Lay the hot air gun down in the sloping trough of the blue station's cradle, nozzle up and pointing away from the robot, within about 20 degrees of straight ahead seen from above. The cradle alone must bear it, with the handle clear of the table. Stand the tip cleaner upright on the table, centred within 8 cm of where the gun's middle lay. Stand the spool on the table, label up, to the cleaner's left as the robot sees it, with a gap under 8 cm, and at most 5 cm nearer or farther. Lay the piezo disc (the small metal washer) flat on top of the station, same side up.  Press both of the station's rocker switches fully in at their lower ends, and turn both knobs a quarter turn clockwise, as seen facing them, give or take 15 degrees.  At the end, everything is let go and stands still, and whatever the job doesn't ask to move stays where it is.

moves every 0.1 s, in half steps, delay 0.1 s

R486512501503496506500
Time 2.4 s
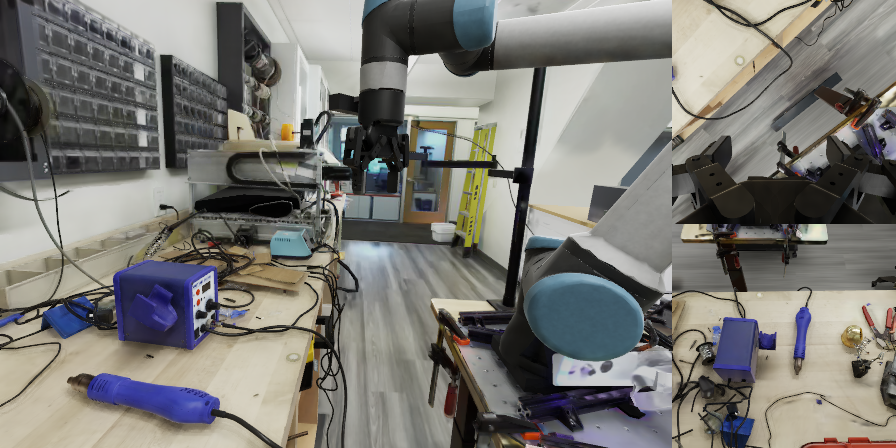C511 R515518393501600498571501571085

R472526502507490511500
R442552505512482523500
R424568507517476531500
R402590508522468540500
R394598507524464542500
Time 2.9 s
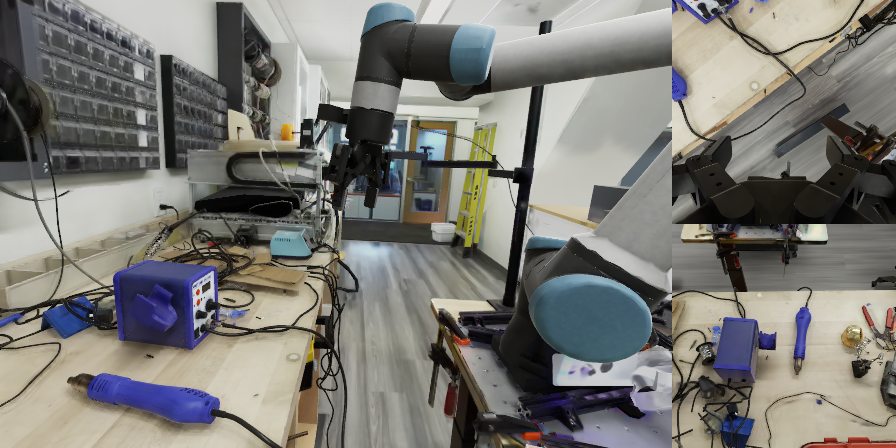C511 R504527395485599506561505579085

R390606508526462544500
R390604506526464544500
R390604506526464546500
R390604506524464544500
R392606507521468538500
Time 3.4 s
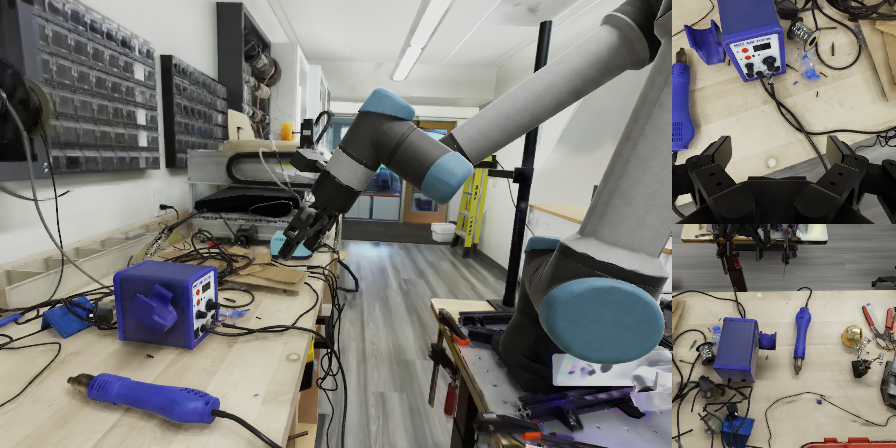C511 R478549397447583516534504594085

R392606507519472532500
R401600511512480521500
R409594510507486513500
R433568510503494506500
R452550506
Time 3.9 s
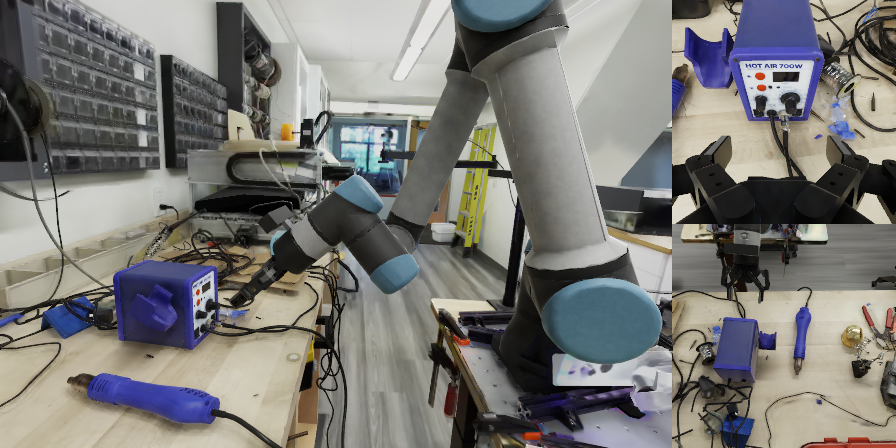C511 R454571399429569513517499598085

R480522504
R494512501
R502504498
R502502498
R502504500
R504504500
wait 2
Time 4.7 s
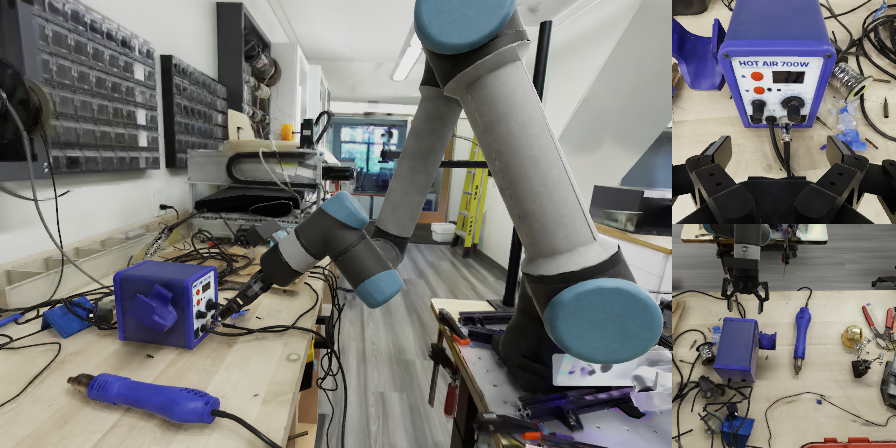C511 R450575400428568513517499599085

hold
hold
R494522501500504500466
R490542501500506500466
R482566502500510500468
R478574502500510500483
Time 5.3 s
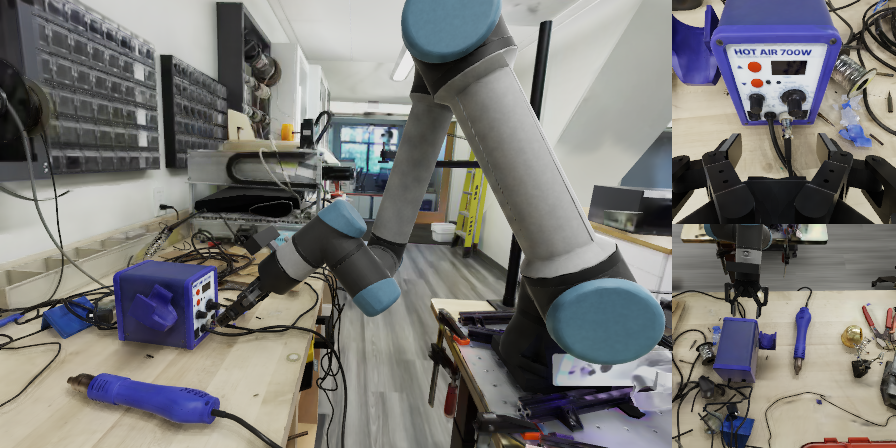C511 R449580400428568515519499598060

R468558503500508500500
R466534505
R470508505
R480504502
R486502501
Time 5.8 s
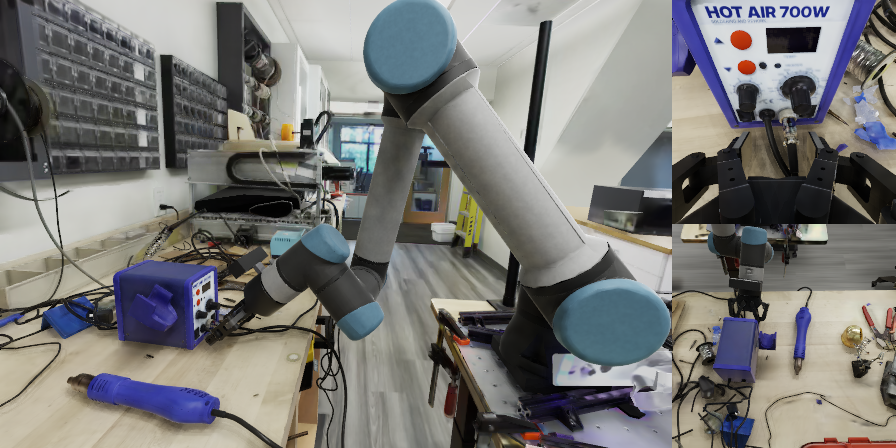C511 R443589401429568518523498597051

R486502501
R486502503
R488500501
R492502501
R496500500
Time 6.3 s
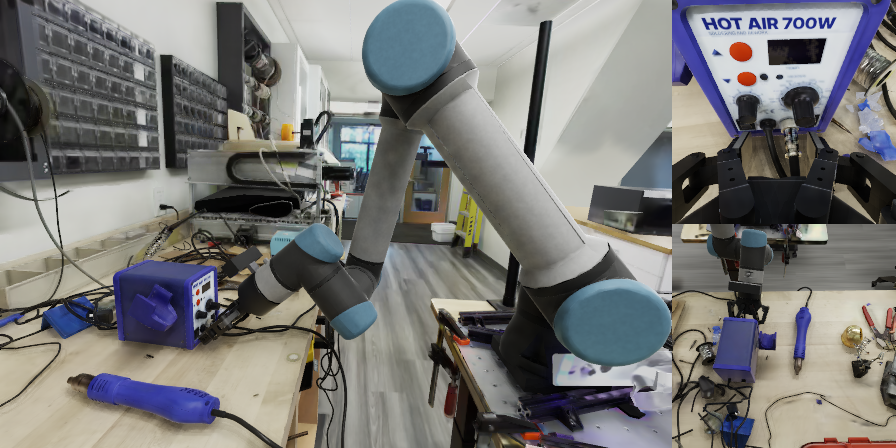C511 R441589401429568518523498597051

R496500502500492500500
R498498502500484500500
R498498502500480500500
R498496502500482500500
R496496502500486500500
